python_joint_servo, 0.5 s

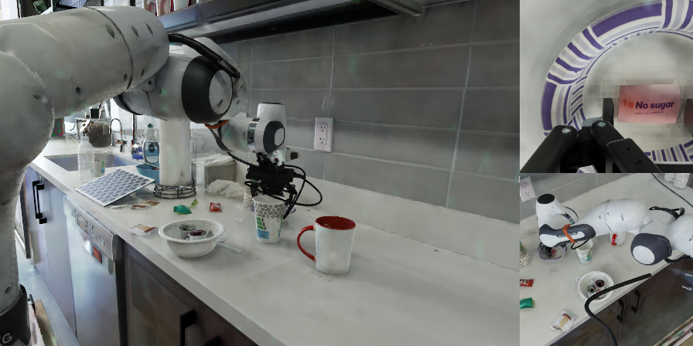R joints 24 69 3 -49 -4 127 -12, 746 365 22, 14 6 -99, -62 79 -4, 58. Camera 29 -424 366, 63 75 -20, 77 -63 3
arm.servo_j([0.427, 1.212, 0.052, -0.849, -0.074, 2.216, -0.201])
arm.gripper.move(0.058)

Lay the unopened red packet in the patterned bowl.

arm.servo_j([0.425, 1.199, 0.052, -0.856, -0.074, 2.201, -0.202])
